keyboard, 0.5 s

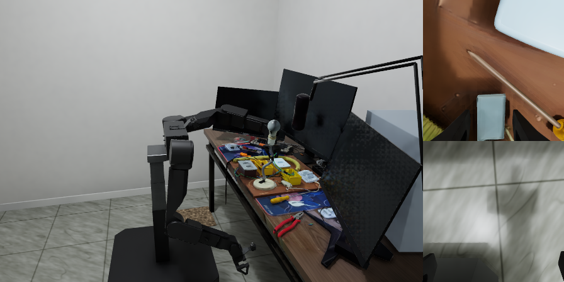R 170 1213 1373, 37 92 8, 19 1 -98, 99. L 384 774 1808, 11 98 -18, -84 0 -53, 35. Base. Camera 815, 0 34 94, 100 0 0

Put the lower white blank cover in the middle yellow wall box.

L> f5 e1
